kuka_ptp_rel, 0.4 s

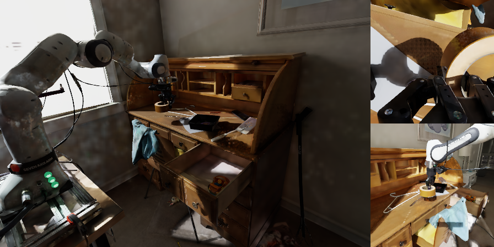R joints 8 53 -1 -66 0 123 -1, 780 104 305, 8 1 -100, -15 99 0, 25. Camera -58 -791 666, 69 62 -38, 64 -76 -7

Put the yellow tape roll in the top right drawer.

PTP_REL {A1 -0.08, A2 -0.18, A3 0.00, A4 -0.37, A5 -0.06, A6 0.14, A7 0.02}
GRIP(0.1)
